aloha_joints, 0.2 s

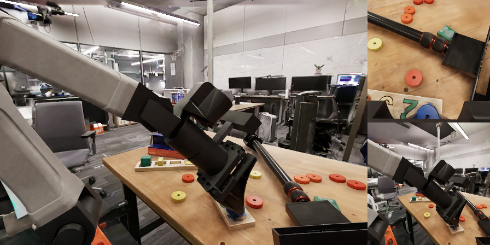R joints -25 64 35 -14 0 -3, 265 -126 38, 66 -31 -69, -38 -92 5, 32. Camera -11 -314 276, 63 75 -21, 76 -64 -3
[-0.433, 1.118, 0.603, -0.244, 0.004, -0.060, 0.43]

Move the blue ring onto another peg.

[-0.435, 1.130, 0.602, -0.246, -0.007, -0.064, 0.00]
